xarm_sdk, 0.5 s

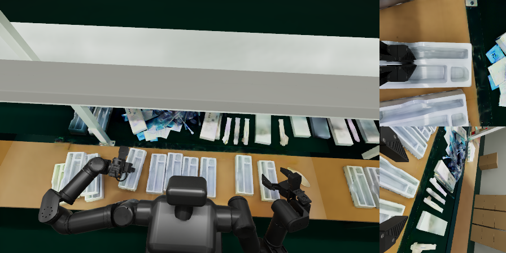R 266 -449 254, 76 31 -58, 36 -93 -2, 108. L 280 351 84, 20 0 -98, -12 -99 -3, 5. Camera -95 -16 1345, 49 1 -87, 5 -100 1
right.set_servo_cartesian([265.8, -449.3, 254.3, -178.3, -54.8, 19.9])
right.set_gripper_position(850)
left.set_servo_cartesian([280.4, 350.8, 84.2, -178.4, -11.1, -7.4])
left.set_gripper_position(39)

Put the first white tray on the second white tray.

left.set_servo_cartesian([297.4, 266.9, 85.7, -178.0, -12.4, -4.6])
left.set_gripper_position(0)
